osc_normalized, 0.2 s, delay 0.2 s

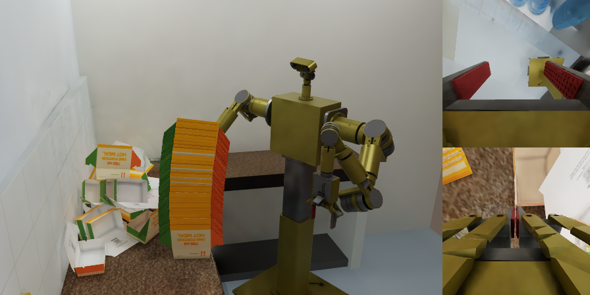R 620 -275 123, 41 -9 -91, 35 -91 25, 2. L 406 433 259, -1 1 -100, -2 -100 -1, 83. Base. Head -15 30. Camera 1587 1217 1065, -61 -71 -34, -76 65 0

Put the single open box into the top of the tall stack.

[-0.276, 0.032, 0.005, 0.207, 0.100, -0.035, 0.98, 0.000, 0.000, 0.000, 0.000, 0.000, 0.000, -1.00, 0.000, 0.000, 0.000, 0.000, 0.000]
